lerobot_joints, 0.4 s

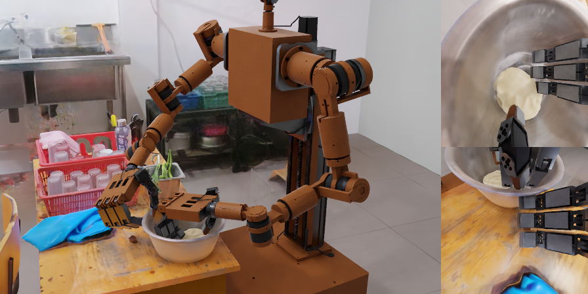R joints 152 -100 -166 -30 98 7 -16, 546 100 91, -65 14 -75, -73 14 66, 13, tips -140 -57 125, -113 -77 119, -89 -101 115, -69 -127 103. L joints -82 -79 -96 86 -98 -64 -84, 421 203 56, -28 12 -95, 94 -18 -30, 53, tips -136 58 130, -154 125 126, -120 144 128, -95 168 116. Torso joints 496. Base. Camera 1067 1568 913, -45 -83 -34, -88 48 0
{"right_j1.pos": 152.1, "right_j2.pos": -99.8, "right_j3.pos": -165.7, "right_j4.pos": -29.7, "right_j5.pos": 97.7, "right_j6.pos": 7.0, "right_j7.pos": -15.5, "right_grip.pos": 11, "right_thumb_x.pos": -139.8, "right_thumb_y.pos": -56.9, "right_thumb_z.pos": 125.1, "right_index_x.pos": -113.3, "right_index_y.pos": -76.8, "right_index_z.pos": 118.6, "right_middle_x.pos": -88.5, "right_middle_y.pos": -100.8, "right_middle_z.pos": 114.6, "right_ring_x.pos": -69.0, "right_ring_y.pos": -127.1, "right_ring_z.pos": 103.0, "left_j1.pos": -81.8, "left_j2.pos": -78.5, "left_j3.pos": -95.7, "left_j4.pos": 85.9, "left_j5.pos": -97.9, "left_j6.pos": -63.7, "left_j7.pos": -83.8, "left_grip.pos": 44, "left_thumb_x.pos": -135.9, "left_thumb_y.pos": 57.6, "left_thumb_z.pos": 129.7, "left_index_x.pos": -154.3, "left_index_y.pos": 125.0, "left_index_z.pos": 126.3, "left_middle_x.pos": -120.3, "left_middle_y.pos": 143.8, "left_middle_z.pos": 128.0, "left_ring_x.pos": -95.1, "left_ring_y.pos": 167.7, "left_ring_z.pos": 116.5, "t1.pos": 495.9, "forward.pos": 0.0, "left.pos": 0.0, "turn_left.pos": 0.0}

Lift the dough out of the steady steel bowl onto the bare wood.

{"right_j1.pos": 152.2, "right_j2.pos": -99.7, "right_j3.pos": -165.5, "right_j4.pos": -29.9, "right_j5.pos": 97.5, "right_j6.pos": 7.0, "right_j7.pos": -15.5, "right_grip.pos": 10, "right_thumb_x.pos": -139.4, "right_thumb_y.pos": -57.1, "right_thumb_z.pos": 125.0, "right_index_x.pos": -113.6, "right_index_y.pos": -77.2, "right_index_z.pos": 119.1, "right_middle_x.pos": -88.1, "right_middle_y.pos": -100.4, "right_middle_z.pos": 114.4, "right_ring_x.pos": -68.8, "right_ring_y.pos": -127.0, "right_ring_z.pos": 103.0, "left_j1.pos": -83.0, "left_j2.pos": -76.8, "left_j3.pos": -97.7, "left_j4.pos": 80.4, "left_j5.pos": -106.9, "left_j6.pos": -72.2, "left_j7.pos": -79.3, "left_grip.pos": 43, "left_thumb_x.pos": -135.9, "left_thumb_y.pos": 57.5, "left_thumb_z.pos": 129.9, "left_index_x.pos": -155.2, "left_index_y.pos": 125.8, "left_index_z.pos": 126.0, "left_middle_x.pos": -120.6, "left_middle_y.pos": 144.0, "left_middle_z.pos": 128.0, "left_ring_x.pos": -95.2, "left_ring_y.pos": 167.8, "left_ring_z.pos": 116.5, "t1.pos": 495.9, "forward.pos": -0.1, "left.pos": 0.0, "turn_left.pos": 0.0}
